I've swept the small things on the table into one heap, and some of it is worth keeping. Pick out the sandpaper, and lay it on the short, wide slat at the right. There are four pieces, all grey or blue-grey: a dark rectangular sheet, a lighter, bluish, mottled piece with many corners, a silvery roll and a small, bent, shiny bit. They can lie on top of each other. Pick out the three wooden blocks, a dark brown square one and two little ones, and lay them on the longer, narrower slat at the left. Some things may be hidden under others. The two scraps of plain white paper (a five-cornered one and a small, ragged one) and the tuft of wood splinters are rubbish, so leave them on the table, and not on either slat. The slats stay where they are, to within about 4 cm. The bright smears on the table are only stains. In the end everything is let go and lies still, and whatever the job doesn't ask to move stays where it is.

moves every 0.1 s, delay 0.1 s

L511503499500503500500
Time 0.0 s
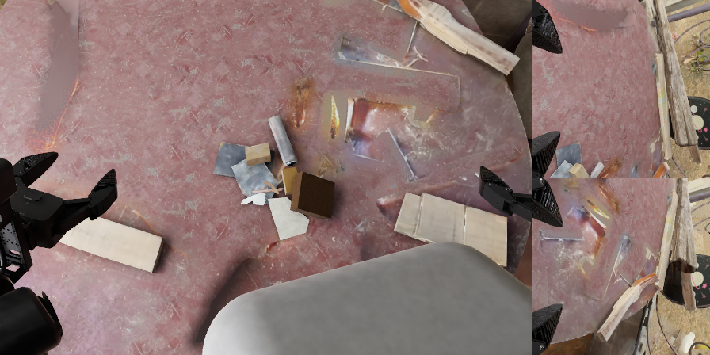C572 R596664315476558577595500530093e588656196 L429663309520556580597501474092e440656191

L522506499499507500500
L538511497498512500500
L548513497498516501500
L558518495496521501500
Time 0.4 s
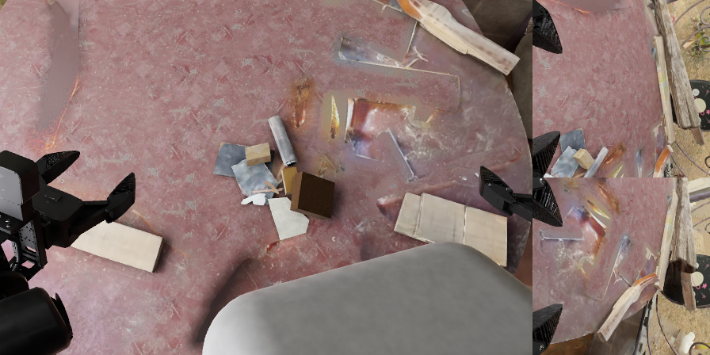C572 R596664315476558577595500530093e588656196 L440665309529557577593502463092e438655190

L563520495495525502500
L565520495494527505500e460492528
L565519495493528507500e457491545
L563518495491528510500
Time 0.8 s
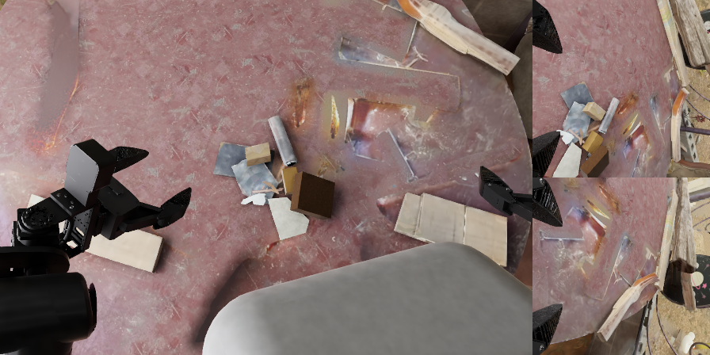C572 R596664315476558577595500530093e588656196 L465673308550564558575501434092e427653198

L562518495490529513500
L560517496491529517500
L557517496491527521500
L555516497493526523500
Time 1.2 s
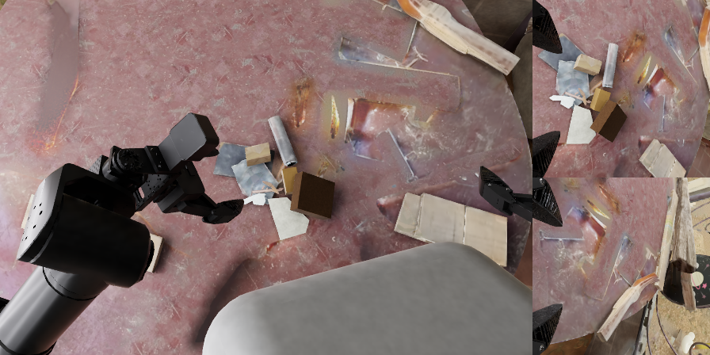C572 R596664315476558577595500530093e588656196 L490680307553580526544500410092e417646230

L554516498495526525500
L554518498496525527500
L553522497498523528500e586478558
L551532493499521528500e586477546
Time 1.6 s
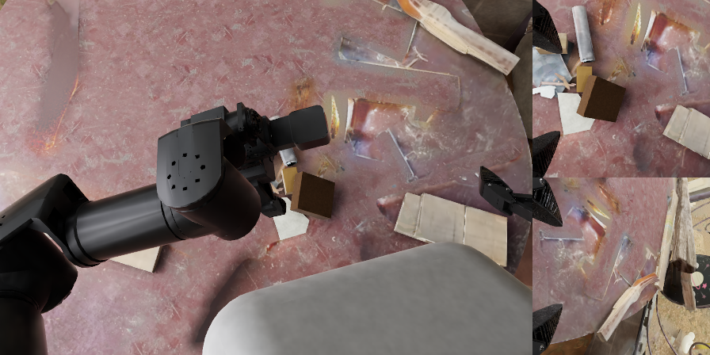C572 R596664315476558577595500530093e588656196 L510686307531595504513500401092e432635263

L543533496502520524500
L518530501502512516500
L506526501502507510500
L498516501501502505500
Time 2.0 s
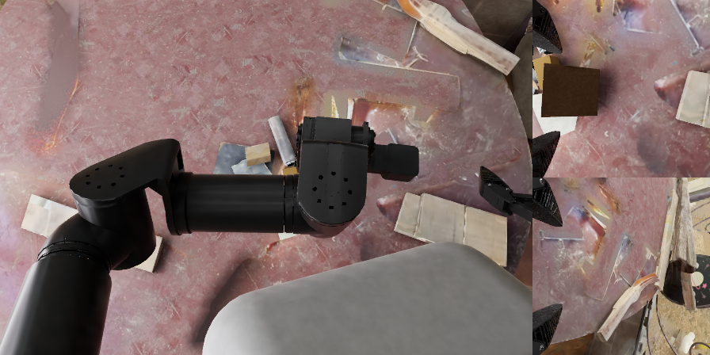C572 R596664315476558577595500530093e588656196 L524698306503600501490501401092e457629275

L499506499
hold
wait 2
L501508500
L501516500
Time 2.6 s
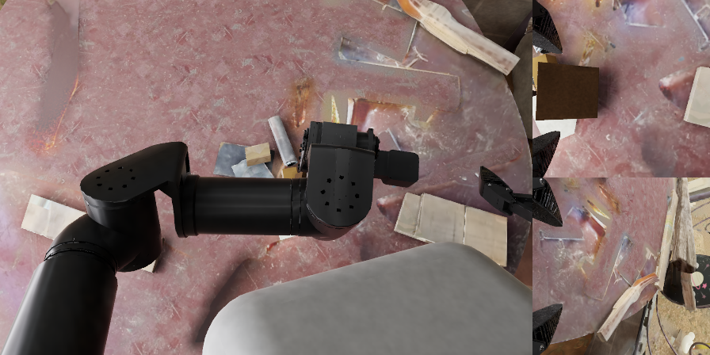C572 R596664315476558577595500530093e588656196 L524701306500600501488501401092e459630274

L500517498
L500514498
L501508499
L500503499
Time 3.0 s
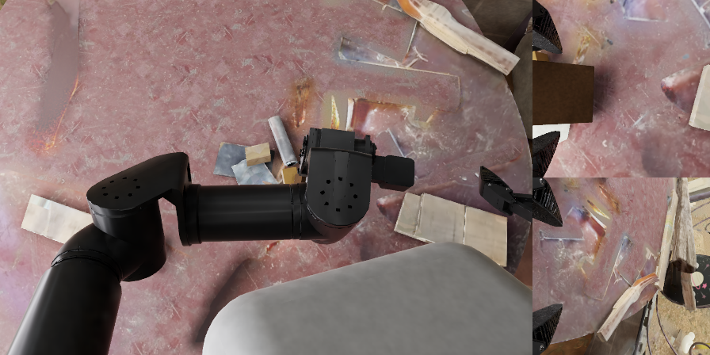C572 R596664315476558577595500530093e588656196 L524707306500600501488501401092e459633272

hold
hold
L500500500499500500460
L500500500499500500460
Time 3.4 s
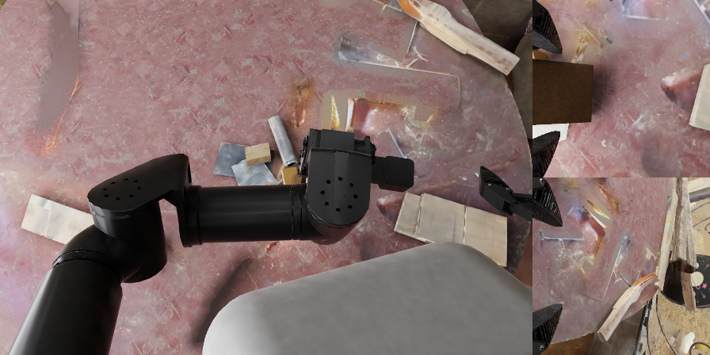C572 R596664315476558577595500530093e588656196 L524707306500600501488501401090e459633271

L500500500500500500460
L501500500500500500460
L501500500500500500460
L500500500500500500460
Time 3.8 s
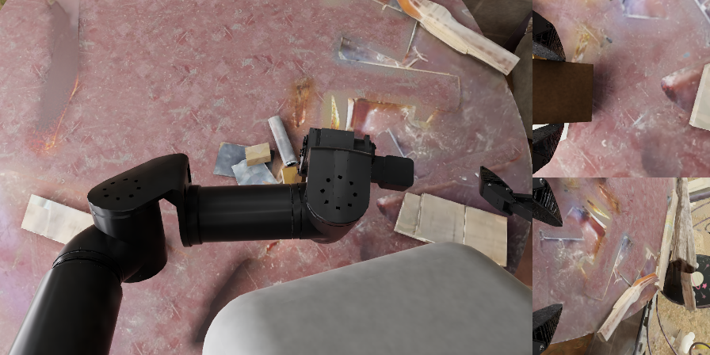C572 R596664315476558577595500530093e588656196 L524707306500600500488500401074e459633272

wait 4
L500489500
L500479500
L496463501501501498490
L491454499501502497490
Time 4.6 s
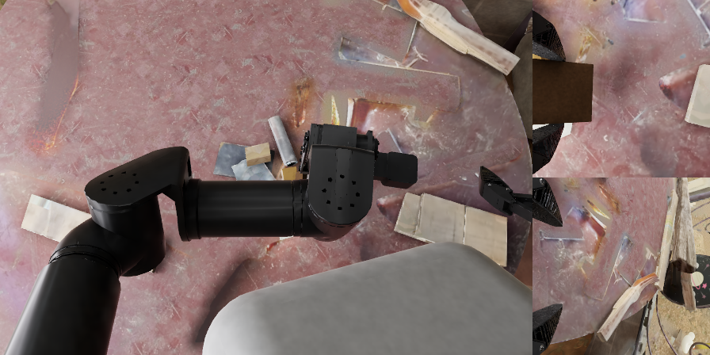C572 R596664315476558577595500530093e588656196 L524702305500600499489499401074e457630273

L468462495500502494490
L449474489500503492490e428488497
L435489484498503491490e412498478
L436493483498504490490
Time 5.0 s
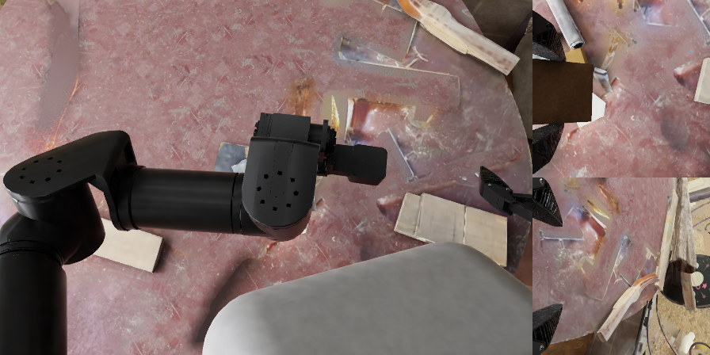C572 R596664315476558577595500530093e588656196 L510689302509600499485500401074e437625273

L433499481497503489490
L433499481497502489490
L432498482497502489490
L432498484498502489490
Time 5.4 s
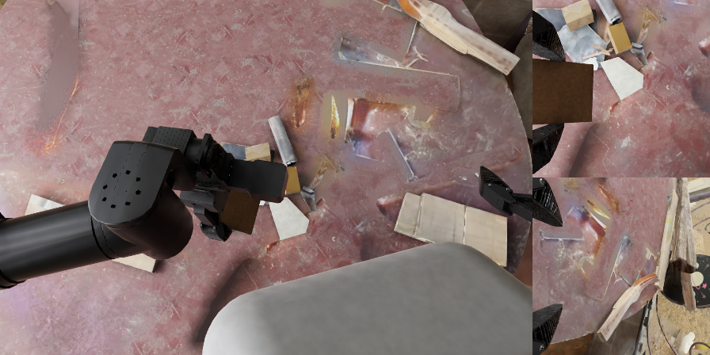C572 R596664315476558577595500530093e588656196 L484688293525597494478499402074e405623250

L430498485498501490490
L428499485498501491490
L426504486497501493490
L425509485497501494490
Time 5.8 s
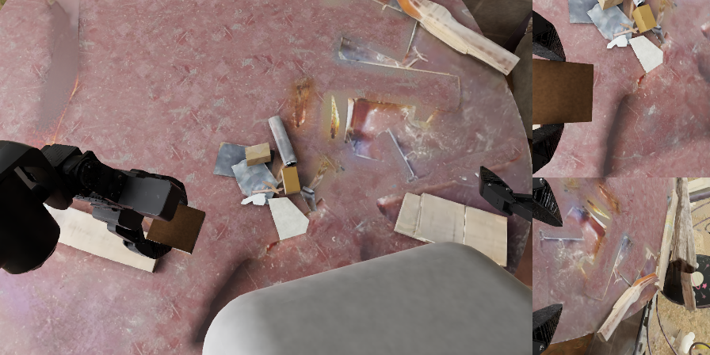C572 R596664315476558577595500530093e588656196 L460688285541591490473501404074e386605225

L442524488497501495490
L458537490496501496490
L483536493497500496490
L494531497
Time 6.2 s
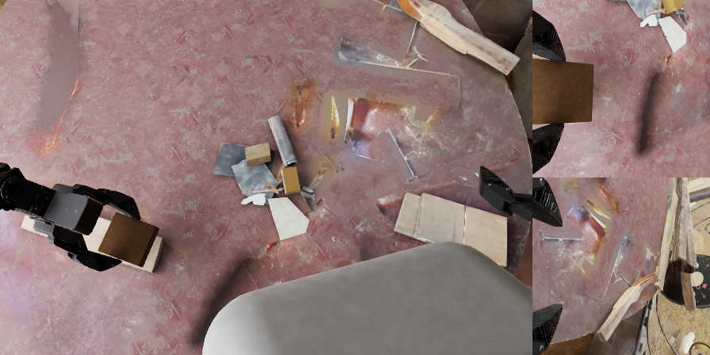C572 R596664315476558577595500530093e588656196 L440697280548587486471501404074e383595220

L502521499
L502516499
L501508500
L501503499
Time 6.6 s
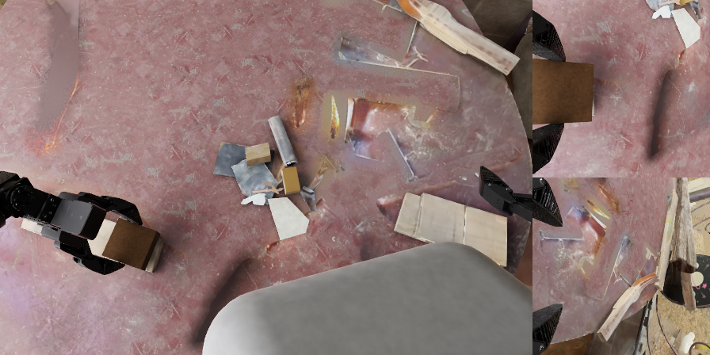C572 R596664315476558577595500530093e588656196 L439705279549586486471500404074e384601221

hold
hold
R489504499497491499460 L501500499500500499516
R477508498495482498460 L501500499500500499516
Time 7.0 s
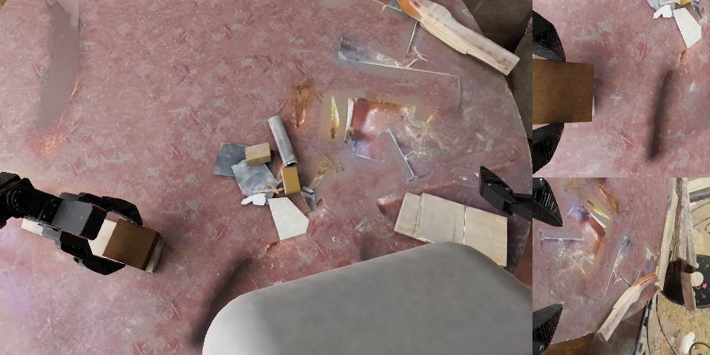C572 R595665315474559576595500533090e590656197 L439705279549586486471500404075e384602221

R471512498493475496460 L500489500499500500514
R468514497492471496462 L500478500499500500507
R468513497492469494477 L497462502
R469513497492468493486 L494452502
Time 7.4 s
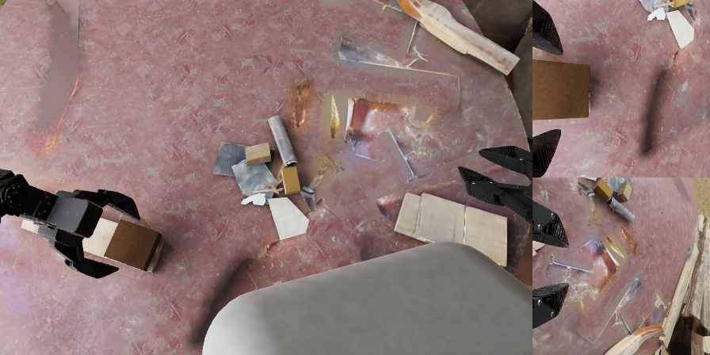C572 R582669313452567557576500565041e606651202 L440699279550585484472499404089e383598220

R469513497493466492495 L482457503
R472513498494467491500 L473468502
R472513498495467490500 L480485501
R472511498497467490500 L491496501
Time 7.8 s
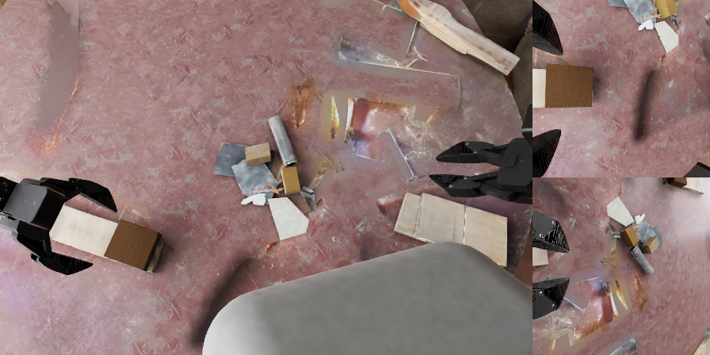C572 R569674311441578524537500593032e622641217 L433685279549586485471500404089e382586218

R473511498498466490500
R474511498498466489500e511476551
R475511499500467489500e504479550
R475510499502467489500
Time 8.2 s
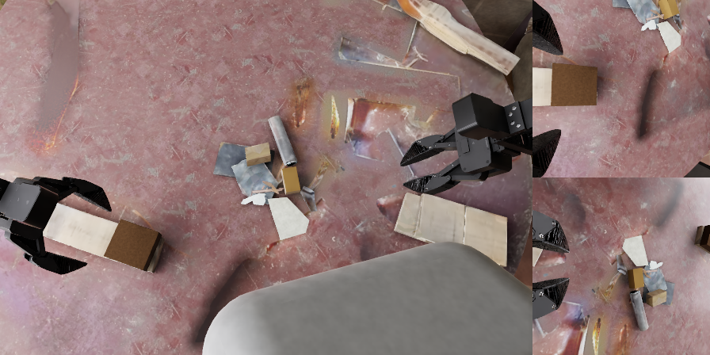C572 R559678309447585497495500600032e627634234 L432684279549586485471499404089e382584218

R475510499503467490500
R472509500504467491500
R473510501505467491500e482489542
R472510500506467491500e481486540
